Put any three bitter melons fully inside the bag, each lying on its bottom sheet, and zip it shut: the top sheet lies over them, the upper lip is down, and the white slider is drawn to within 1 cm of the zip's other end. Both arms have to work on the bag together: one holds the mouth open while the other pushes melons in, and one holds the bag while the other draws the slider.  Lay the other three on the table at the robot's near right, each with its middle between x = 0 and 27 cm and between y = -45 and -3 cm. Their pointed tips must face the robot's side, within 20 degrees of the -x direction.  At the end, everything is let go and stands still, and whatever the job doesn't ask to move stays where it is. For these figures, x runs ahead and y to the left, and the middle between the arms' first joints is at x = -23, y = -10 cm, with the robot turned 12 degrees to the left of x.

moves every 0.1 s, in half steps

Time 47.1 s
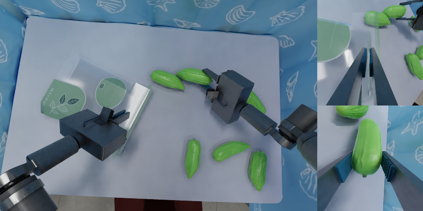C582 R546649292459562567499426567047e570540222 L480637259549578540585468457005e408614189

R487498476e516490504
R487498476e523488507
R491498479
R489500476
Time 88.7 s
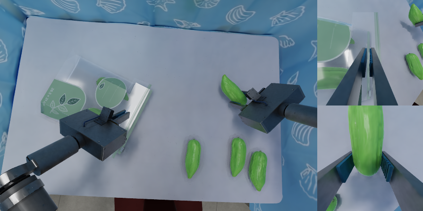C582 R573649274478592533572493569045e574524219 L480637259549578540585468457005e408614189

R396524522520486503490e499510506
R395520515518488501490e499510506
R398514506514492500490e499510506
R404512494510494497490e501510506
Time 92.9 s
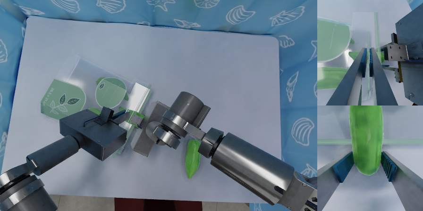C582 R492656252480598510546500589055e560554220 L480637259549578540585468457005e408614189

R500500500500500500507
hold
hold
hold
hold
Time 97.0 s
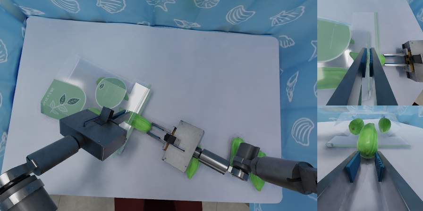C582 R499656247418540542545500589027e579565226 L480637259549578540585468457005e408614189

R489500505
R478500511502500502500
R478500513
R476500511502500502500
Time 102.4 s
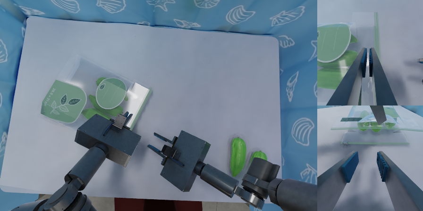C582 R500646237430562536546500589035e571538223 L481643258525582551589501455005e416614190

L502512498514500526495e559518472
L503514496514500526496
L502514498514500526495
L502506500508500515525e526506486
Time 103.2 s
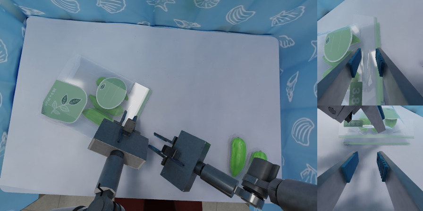C582 R500646237430562536546500589035e571538223 L481646258507579561586526457029e428617186

hold
L500458500
L500416500
L502446502
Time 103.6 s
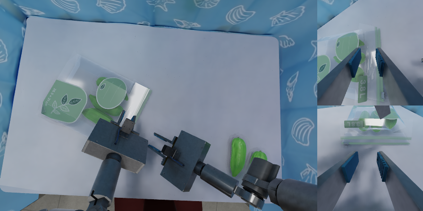C582 R500646237430562536546500589035e571538223 L481636258507579561586526457029e430614188

L500488502e512498500
Le509502495
hold
L495506503496500499500e498498502
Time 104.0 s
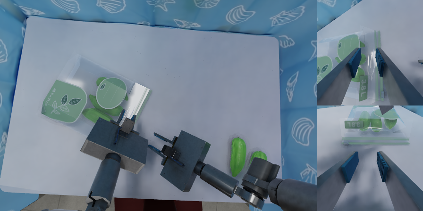C582 R500646237430562536546500589035e571538223 L481636258507579561586526457029e431614188

L480516513490500499500e489498505
L464528525486500496500e479500505
L453534534483500492500e473500506
L444530538482498485500e469498506
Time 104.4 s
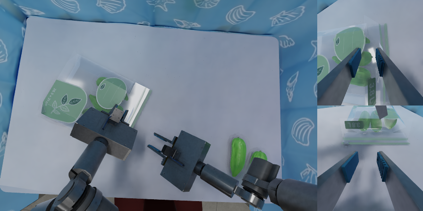C582 R500646237430562536546500589035e571538223 L473642264511585551587516454029e427614189

L444522540484496482500e469498506
L450512537489498480500e473496506
L462504529492498483500e479496503
L475502519495496489500e490498503
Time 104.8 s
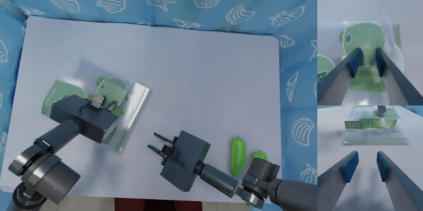C582 R500646237430562536546500589035e571538223 L463644271521587545589501455029e421614190

L491500507e496498501
hold
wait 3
L500502500
L500504500
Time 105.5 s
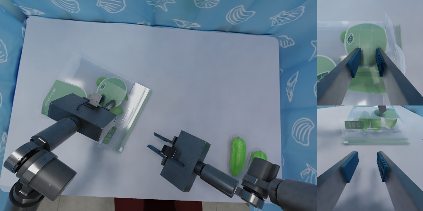C582 R500646237430562536546500589035e571538223 L463644271522587545589500455029e420613191

L500506500
L500506500e481498503
L500504500e479496505
L498504502
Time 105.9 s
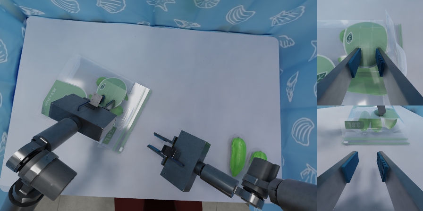C582 R500646237430562536546500589035e571538223 L462646271522587545589500455029e418613191

L498506500
L500506500
L500504502
L500500500
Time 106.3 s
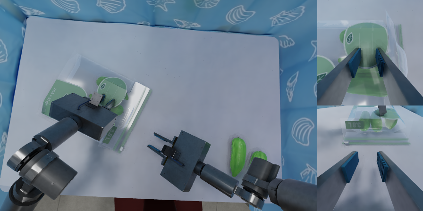C582 R500646237430562536546500589035e571538223 L463646272522586545589500455029e418613191

L500500500
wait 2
R495500491498498500500e500498500
R480502473492494501500e498498500
R463502448484490502500e496498499
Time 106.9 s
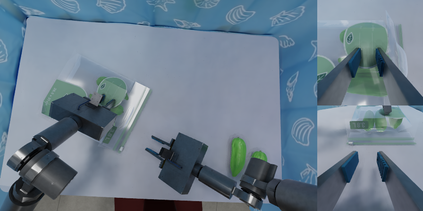C582 R497646233429563531543504590035e570538223 L463646272522586545589500455029e418613191

R452500426477484503500e496498499
R448496412474480500500e496498499
R447494402474478498500e494498499
R452492400476478497500e494500499
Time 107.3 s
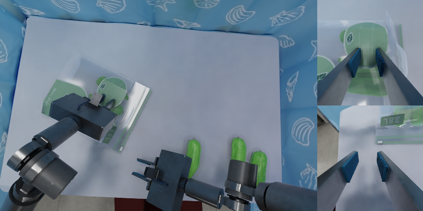C582 R486646213426567507529523593035e569537222 L463646272522586545589500455029e418613191

R460490410479478491500e494498499
R468490425484480488500e494496499
R477490446492482485500e494498499
R482490469498486484500e496498499
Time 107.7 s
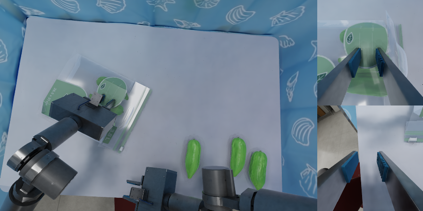C582 R480644198434574490519530593035e568537222 L463646272522586545589500455029e418613191

R485490494504492484500e494500499
R485488518510498485500e494498499
R485486534512504488500e496498499
R486484544516506490500e496500499
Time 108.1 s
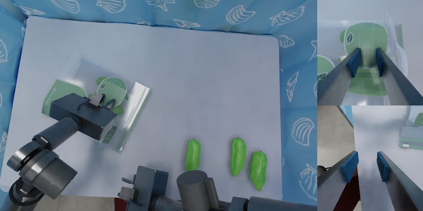C582 R477641203442582496522521595035e567537222 L463646272522586545589500455029e418613191

R489482551515510492500e498500500
R489482549513510496500e498500500
R491486537508508497500e498500500
R495492521504506499500e498500500
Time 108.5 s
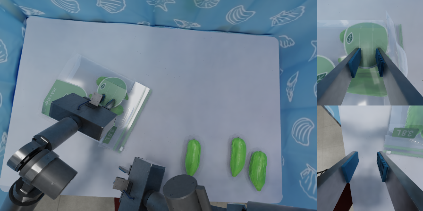C582 R475638212445583506529513595035e567537222 L463646272522586545589500455029e418613191

R499496508e500500500
hold
hold
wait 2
R499510508502500498500e496508499
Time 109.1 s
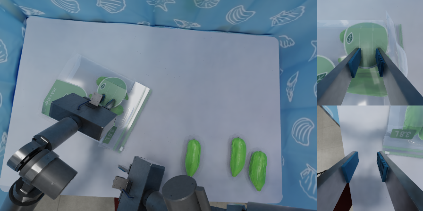C582 R474638213445583507530512595035e566538222 L463646272522586545589500455029e418613191

R496532528506506499500e490528501
R491552547510514499500e482550499
R490564559512516498500e478564497
R488564557514516500500e479566493
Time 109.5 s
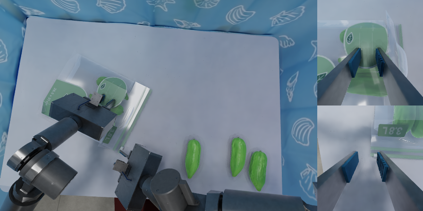C582 R473649224447583519541504591035e563547222 L463646272522586545589500455029e418613191

R489552547512514502500e481556491
R492532529508508501500e489534494
R497512510e496514497
hold
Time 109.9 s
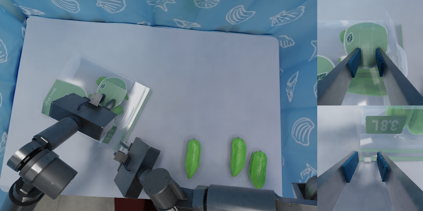C582 R471655229448581526546500589035e561554221 L463646272522586545589500455029e418613191

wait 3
R500502500
R498504500
R498504500
R498504498e513528506
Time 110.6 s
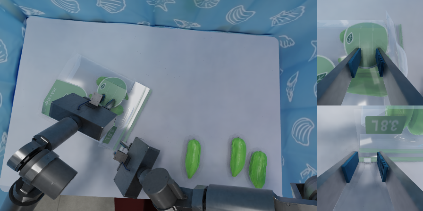C582 R471655229448581526545500589035e561555221 L463646272522586545589500455029e418613191

R498504500500498500500e517532506
R500506500
R498506500
R496504499
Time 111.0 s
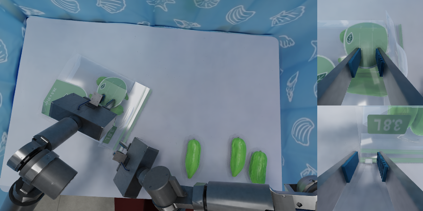C582 R470656229448581526545500589035e562559221 L463646272522586545589500455029e418613191

R498504500
Re508514503
R500504500e508516503
R500506498
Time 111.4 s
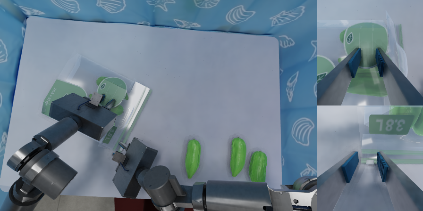C582 R470657229447581526544501590035e563561221 L463646272522586545589500455029e418613191

R500504500
R500504500
R500506500
R500506500
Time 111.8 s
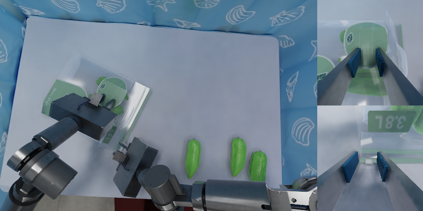C582 R470657229448581526545500589035e563562221 L463646272522586545589500455029e418613191

R500506500
R500504500
R500504500
R498504500
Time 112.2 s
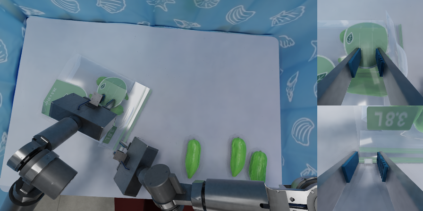C582 R470659229448581526545500589035e563563221 L463646272522586545589500455029e418613191

R500506498
R500506498e506514501
R500500500
R500500500
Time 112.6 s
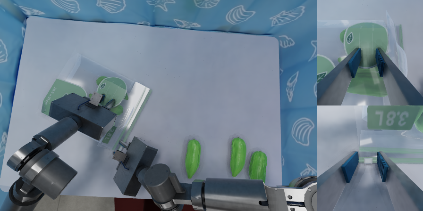C582 R470659229448581526544500590035e563564221 L462646272522586545589500455029e418613191

hold
hold
hold
R502498498 L500502500
R503496496 L500504500
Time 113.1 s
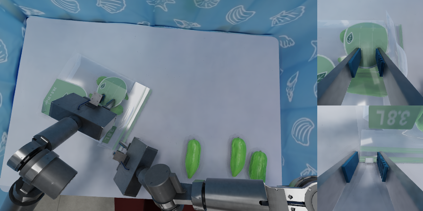C582 R470659229448581526544501590035e563564221 L463646272522586545589500455029e418613191

R500498498500500500464
R500500500500500500464
R500500498500498500485
R500500500500500500485
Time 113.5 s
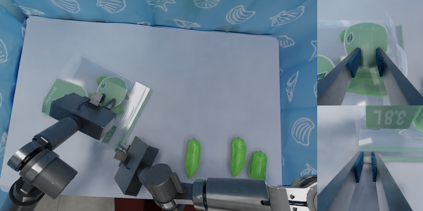C582 R471659230448581526545500589015e564564221 L463646272522586546589500455029e418613191

R500500498500500500485
R505500509
R511500522
R512500526
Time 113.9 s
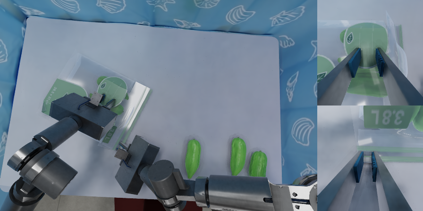C582 R471659231448581525545501590015e565564222 L463646272523586546590500455029e418613191

R512500526 Le487496504
R514500526 Le485496504
R514500526
R511500522
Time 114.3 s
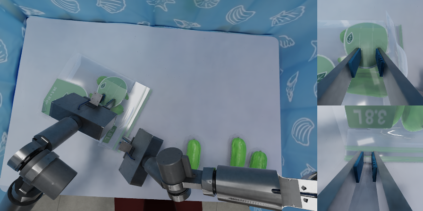C582 R474659236448581525545501590015e568563223 L463646272523586546590500455029e416613191

R511500522
R512500526
R514500526e507486505
R514500526e505486505
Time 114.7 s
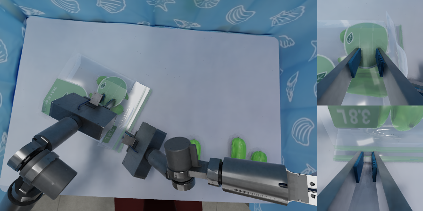C582 R476659241448581525545501589015e570562225 L463646272522586546590500455029e416613191

R512500526
R514500526
R513500524
R511500524
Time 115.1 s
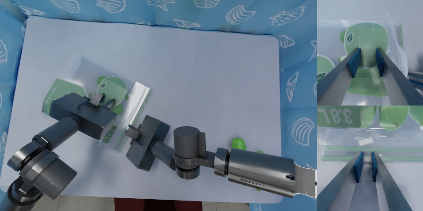C582 R479659247448581526545501589015e573562226 L463646272522586546590500456029e416613191

R513500524
R513500524e506492503
R512500526e504490503 Le489496505
R512498526 Le489496505
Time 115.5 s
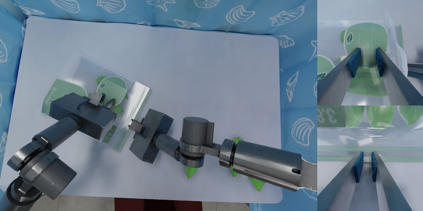C582 R482659252448581525545501590015e575562226 L463646273522586546590500456029e415612192

R512500526
R513500524
R513500522
R513500524e506496503
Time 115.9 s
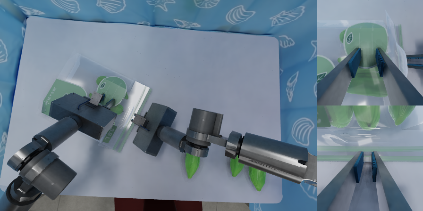C582 R484659257448581525545501590015e578564227 L463646273522586546590500456029e415612192

R512500526e504494503
R512498526
R513500524
R513500524
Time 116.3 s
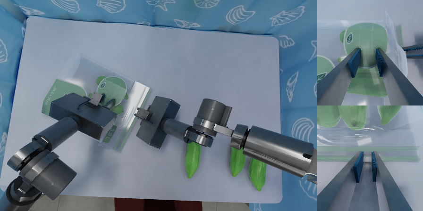C582 R487659262448581525545500590015e580564227 L463646272522586546590500456029e415612192

R511500522
R511500522e502496500
R512500526e500492500
R512500526
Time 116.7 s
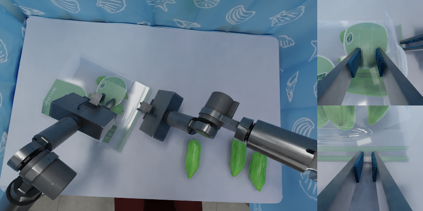C582 R490659267448581525544500590015e581565228 L463646273522586546590500456029e415612192

R513500524
R512500526
R512500526
R511498522e500496500
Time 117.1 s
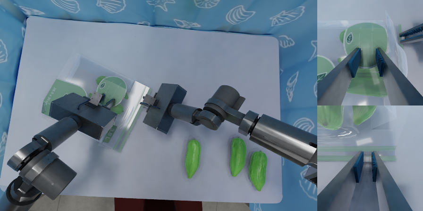C582 R492659272448582526544500590015e583567228 L463646273522586546590500456029e415612192

R511500522e498492502
R512500526
R512498526
R513498524
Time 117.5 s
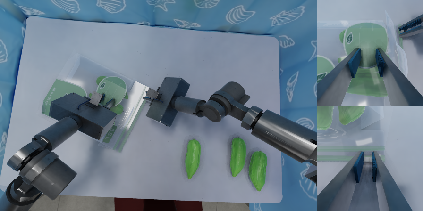C582 R495659278448581526544500590015e583567227 L463646273522586546590500456029e415612192

R513500524
R513500524
R509500521e490494499
R505500511500500500525e490492501
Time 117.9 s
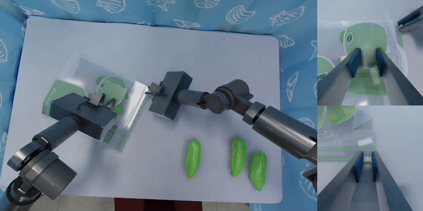C582 R497659282448581525544500590022e582568227 L463646273522586546590500456029e415612192

R501498504500502500525
R502500502500500500511
hold
hold
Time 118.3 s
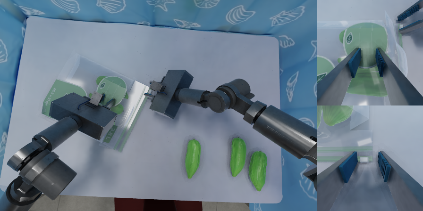C582 R497658283448581526545500590040e583567227 L463646273522586546590500456029e415612192

hold
R509470495 L500466498
R518438490 L500432498
R523428495 L502418502
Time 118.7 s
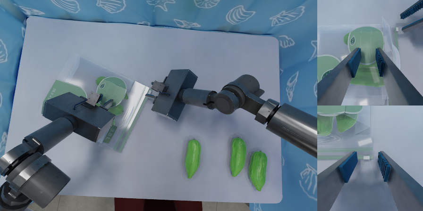C582 R499650281448581525544501590040e587560229 L462638271522587544589501455029e416609195

R525428495 L500418502
R514458498 L499454504
R504490503e498482500 L500488502
Re494492499
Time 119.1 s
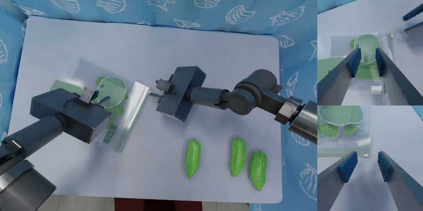C582 R502644281448582526545500590040e591552230 L462629272522587545589501455029e417605200

hold
hold
hold
hold
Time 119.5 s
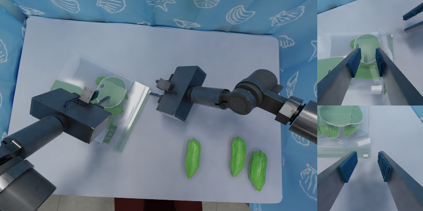C582 R502643281448581526545500589040e591552230 L462629272522587545589501455029e417605200

hold
hold
hold
hold
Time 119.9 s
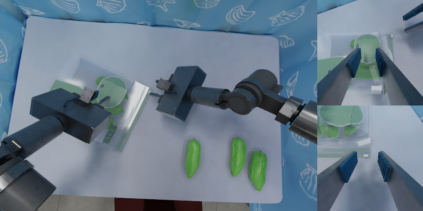C582 R502643281448581526545500589040e591552230 L462629272522587545589501455029e417605200

hold
hold
hold
hold
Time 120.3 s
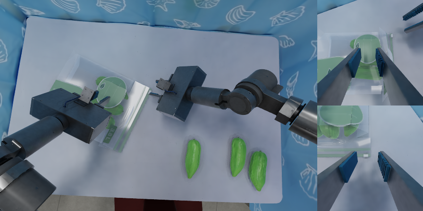C582 R502643281448581526545500589040e591552230 L462629272522587545589501455029e417605200

hold
hold
hold
hold
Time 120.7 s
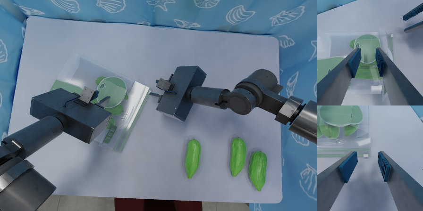C582 R502643281448581526545500589040e591552230 L462629272522587545589501455029e417605200

done
